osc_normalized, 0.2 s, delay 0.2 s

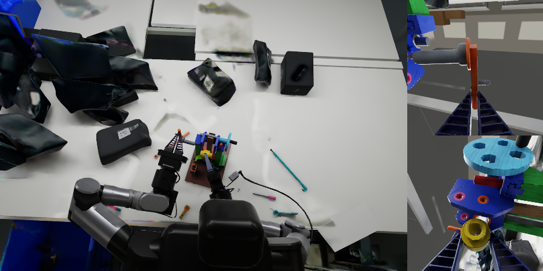R 384 30 264, 93 29 22, 25 -6 -97, 40. L 445 147 327, 97 -24 8, 24 97 0, 10. Camera 55 48 1298, 38 0 -93, 4 -100 2

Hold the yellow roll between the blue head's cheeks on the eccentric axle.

[0.019, -0.004, 0.004, 0.000, 0.000, 0.000, 1.00, 0.000, 0.000, 0.000, 0.000, 0.000, 0.000, 1.00]
